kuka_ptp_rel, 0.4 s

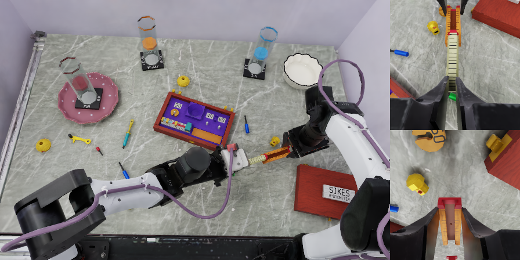R joints -2 96 68 -58 7 68, 295 -304 72, 6 -11 -99, -94 -33 -2, 27. L joints -59 105 51 38 11 6, 235 -142 107, 32 -90 -28, -94 -32 -5, 10. Camera 11 12 851, 40 -4 -92, 1 -100 5

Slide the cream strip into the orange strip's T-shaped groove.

R: GRIP(13.2)
L: PTP_REL {A1 0.24, A2 -0.03, A3 -0.32, A4 0.66, A5 0.20, A6 0.10}
L: GRIP(0.0)
